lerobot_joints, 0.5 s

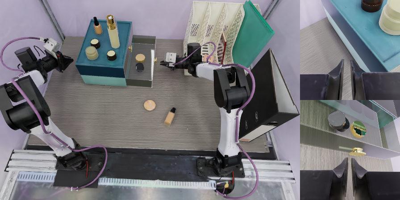R joints 14 129 85 13 -57 -62, 512 -43 79, 24 93 -28, 83 -5 55, 7. L joints 30 103 62 13 59 28, 455 411 152, 83 -51 -23, -54 -84 -8, 9. Camera -128 7 834, 48 1 -88, 4 -100 1
{"right_j1.pos": 14.5, "right_j2.pos": 128.9, "right_j3.pos": 85.1, "right_j4.pos": 12.9, "right_j5.pos": -56.9, "right_j6.pos": -61.8, "right_grip.pos": 9, "left_j1.pos": 29.9, "left_j2.pos": 102.6, "left_j3.pos": 62.3, "left_j4.pos": 13.5, "left_j5.pos": 59.1, "left_j6.pos": 28.3, "left_grip.pos": 10}

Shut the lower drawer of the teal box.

{"right_j1.pos": 14.3, "right_j2.pos": 130.2, "right_j3.pos": 83.0, "right_j4.pos": 13.3, "right_j5.pos": -58.1, "right_j6.pos": -62.3, "right_grip.pos": 10, "left_j1.pos": 29.4, "left_j2.pos": 104.6, "left_j3.pos": 60.6, "left_j4.pos": 12.9, "left_j5.pos": 60.2, "left_j6.pos": 28.2, "left_grip.pos": 10}
